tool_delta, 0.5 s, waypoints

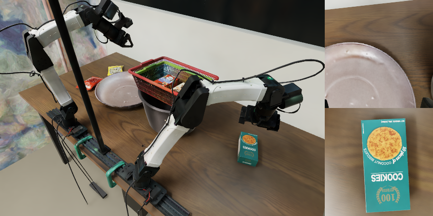R 377 559 579, 20 89 40, 93 -3 -38, 88. L -169 397 982, 52 69 50, 69 0 -72, 59. Camera 759, 1 64 77, 100 -1 0

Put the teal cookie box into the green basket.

R481512528507502498501 L500500500500500500501
